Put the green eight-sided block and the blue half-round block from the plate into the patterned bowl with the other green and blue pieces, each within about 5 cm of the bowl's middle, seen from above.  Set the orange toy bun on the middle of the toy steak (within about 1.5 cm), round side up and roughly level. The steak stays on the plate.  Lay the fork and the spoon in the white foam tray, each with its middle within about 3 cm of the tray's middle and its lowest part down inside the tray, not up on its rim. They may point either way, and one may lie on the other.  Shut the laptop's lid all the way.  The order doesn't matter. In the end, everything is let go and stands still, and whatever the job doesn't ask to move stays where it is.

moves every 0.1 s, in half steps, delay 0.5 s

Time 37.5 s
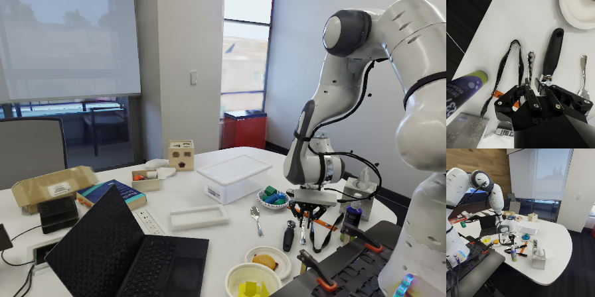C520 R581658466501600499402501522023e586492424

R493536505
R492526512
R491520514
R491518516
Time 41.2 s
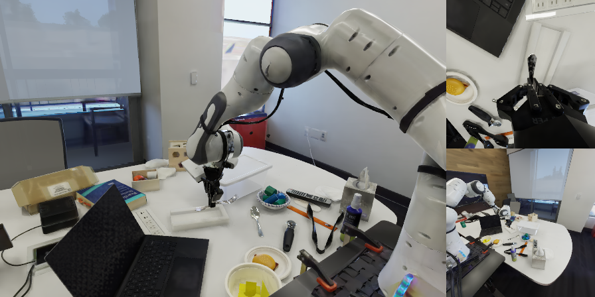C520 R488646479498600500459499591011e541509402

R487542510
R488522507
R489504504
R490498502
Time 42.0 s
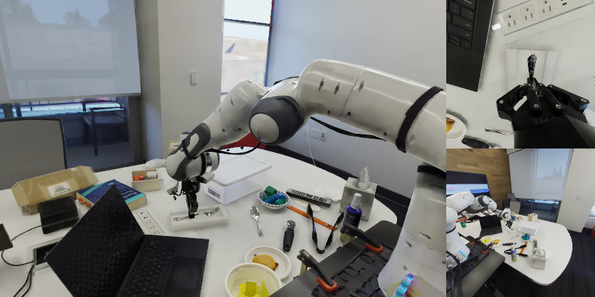C520 R473662483499600500469499595011e537534404

R498498494
R498500494
R499500496
R499500496
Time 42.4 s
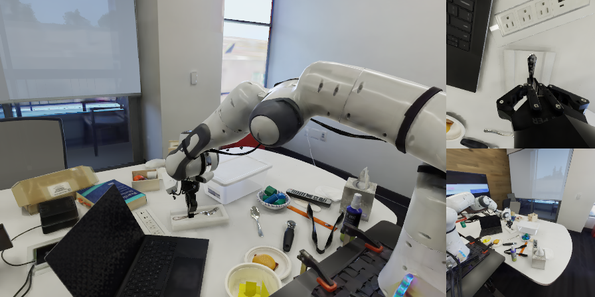C520 R472662484499600500470499595011e537535404

hold
hold
hold
hold
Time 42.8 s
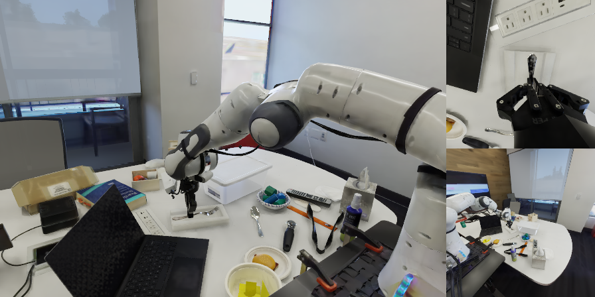C520 R472662483500600499470500595011e537536404

hold
hold
R502500499500500500514
R502500499500500500508
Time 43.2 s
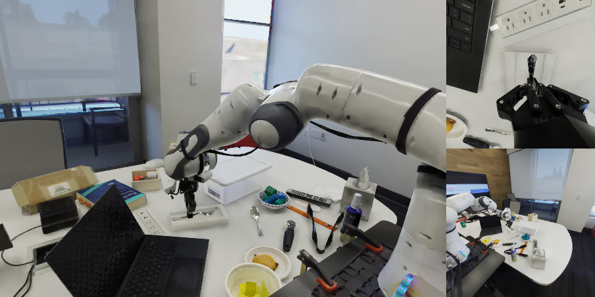C520 R471662483500600500470500595011e537536404

R507468495500500500508
R508436493
R538406492500492500500
R567384489500486500500
R602396486498460501500
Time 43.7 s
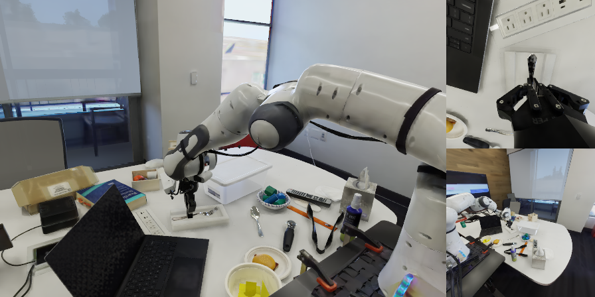C520 R472662483500600500470500595019e537536404

R627418480498438501500
R642444474498420501500
R646462468498412501500
R641470464496408501500
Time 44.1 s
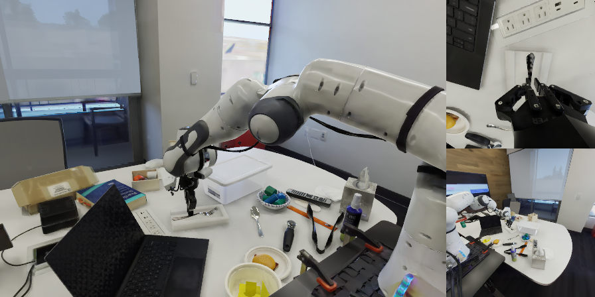C520 R473655484501600500468500595019e537529403

R634468464497406503500
R628464465498404505505
R625462468500402504505
R623464469500402506505
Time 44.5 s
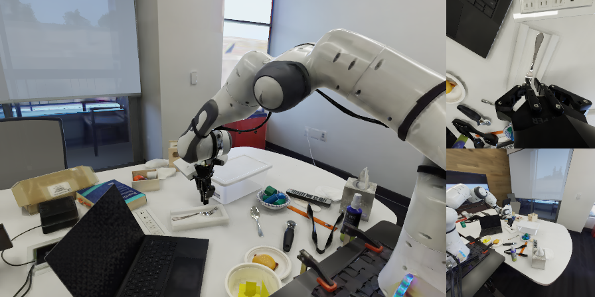C520 R492647486502600500441501581019e541513404

R621468469500402506500
R618484471500412506500
R616500473502424506500
R583532476502446506500
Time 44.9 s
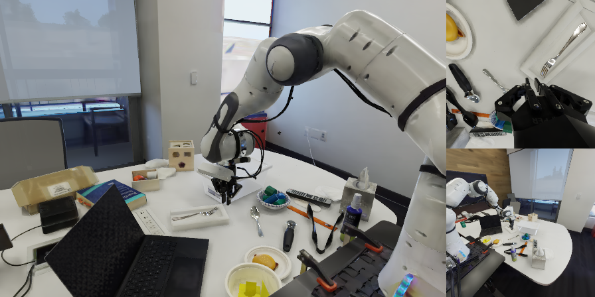C520 R513647485503600499413503548024e550502409

R550560478502464506500
R510562483504478505500
R489560489504484505500
R480538497506486504500
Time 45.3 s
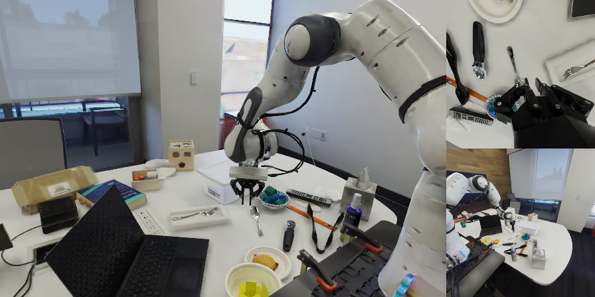C520 R533647484502600498401503510025e560496414

R477516507507486506500
R477500513507488506500
R479492513507488506500
R481492512504488505500
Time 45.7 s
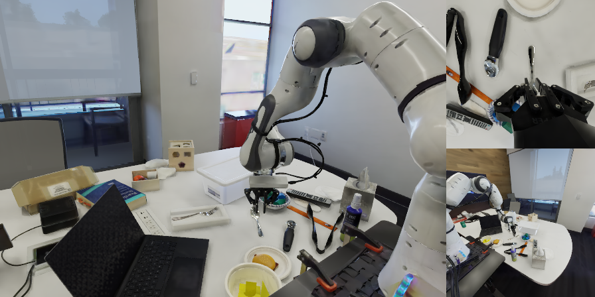C520 R542656480503600497400503500025e565498418

R482492509504488505500
R485494506504492505500
R491494504503494503500
R498496501
